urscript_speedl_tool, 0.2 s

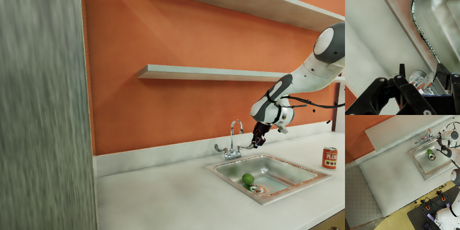R 485 307 1007, -11 89 45, -18 42 -89, 47. Camera 396, 0 12 99, 100 2 0

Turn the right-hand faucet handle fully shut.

speedl(in_tool([0.003, -0.087, 0.044, 0.01, 0.01, -0.48]), a=5)
rq_move(110)
